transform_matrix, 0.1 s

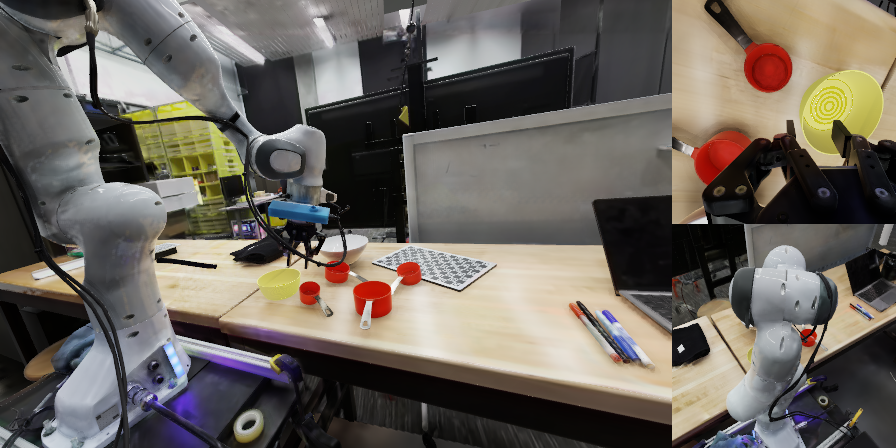R 314 -184 83, -5 24 -97, -26 93 24, 44. Camera -273 -560 337, 90 38 -23, 36 -92 -13
matrix: -0.965 -0.258 -0.055 0.314 -0.264 0.935 0.239 -0.184 -0.010 0.244 -0.970 0.083; gripper: 0.044

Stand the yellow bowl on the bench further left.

matrix: -0.962 -0.265 -0.057 0.315 -0.271 0.936 0.224 -0.181 -0.006 0.231 -0.973 0.046
